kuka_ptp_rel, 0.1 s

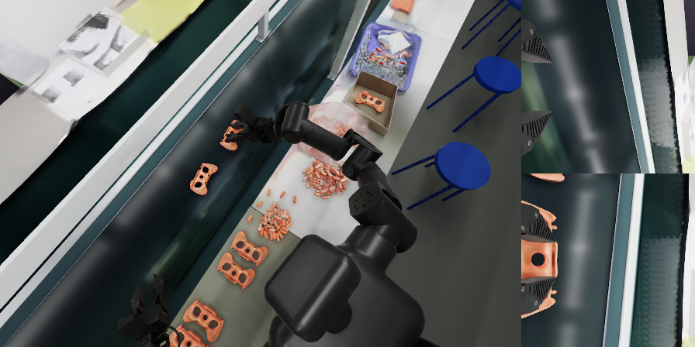R joints -23 -45 12 -105 -58 61 -10, 604 -292 99, 71 20 -68, 28 -96 1, 43. L joints 47 51 35 -137 60 37 6, 412 330 104, 79 -20 -58, -25 -97 0, 59. Camera 164 23 1018, 22 -26 -94, -75 -66 0

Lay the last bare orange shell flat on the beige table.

R: PTP_REL {A1 0.16, A2 0.04, A3 0.68, A4 -1.30, A5 -0.05, A6 0.14, A7 0.18}
R: GRIP(28.0)
L: GRIP(59.7)
